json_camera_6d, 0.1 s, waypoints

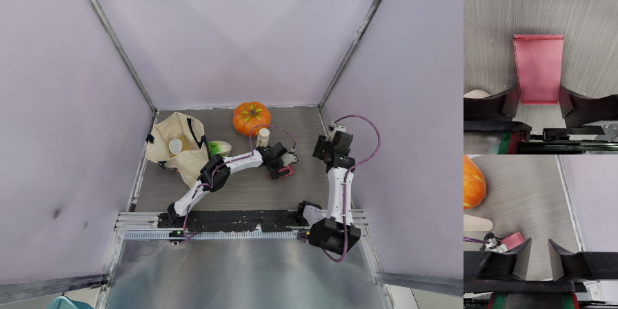R 422 -14 862, 20 -32 93, 97 21 -14, 39. L 242 90 1018, 55 32 77, 21 84 -50, 81. Camera 951, -3 -50 -87
{"right": {"position": [0.422, -0.014, 0.862], "rotation": [0.151, -0.925, -0.350, 0.967, 0.211, -0.141], "gripper": 0.039}, "left": {"position": [0.242, 0.090, 1.018], "rotation": [0.806, -0.437, -0.398, 0.211, 0.842, -0.497], "gripper": 0.081}}

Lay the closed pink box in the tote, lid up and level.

{"right": {"position": [0.422, -0.014, 0.862], "rotation": [0.147, -0.927, -0.344, 0.968, 0.206, -0.143], "gripper": 0.040}, "left": {"position": [0.241, 0.077, 0.995], "rotation": [0.807, -0.445, -0.388, 0.223, 0.838, -0.498], "gripper": 0.077}}
